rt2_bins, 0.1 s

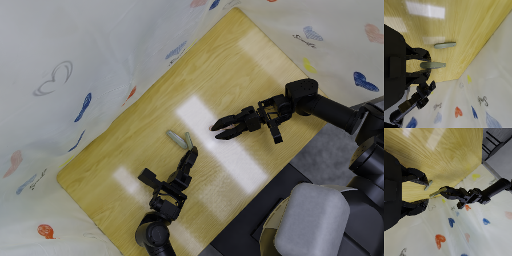R 379 -93 106, 47 87 -16, 55 -15 82, 45. L 402 11 102, 25 -82 -51, -17 -56 81, 25. Camera 359 62 1412, 7 -9 -99, -76 -65 0

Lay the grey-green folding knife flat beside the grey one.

0 128 125 125 128 140 120 129 130 126 126 137 122 133 246
